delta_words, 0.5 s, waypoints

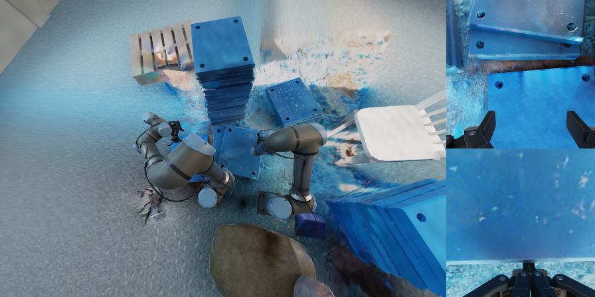R 334 1234 393, 1 100 0, 21 -1 98, 1. L -382 922 400, 34 94 -1, -3 0 -100, 88. Camera 1317, -6 95 30, 100 6 0

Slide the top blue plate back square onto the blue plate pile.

R left 15 away 6 ccw 1 tipleft 1 close 1 L right 0 tipaway 0
